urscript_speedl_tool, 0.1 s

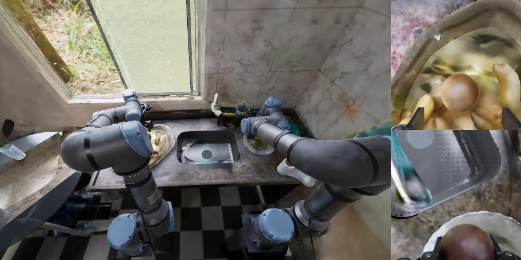R 355 824 643, -14 99 9, 38 -3 93, 55. L -358 824 685, 0 100 0, 97 0 -22, 88. Camera 1060, -1 77 64, 100 1 0

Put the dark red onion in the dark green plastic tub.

speedl(in_tool([-0.043, -0.005, -0.028, -0.01, -0.01, -0.05]), a=5) # right
rq_move(213) # right
speedl(in_tool([0.000, 0.000, 0.000, 0.00, 0.00, 0.00]), a=5) # left
rq_move(0) # left
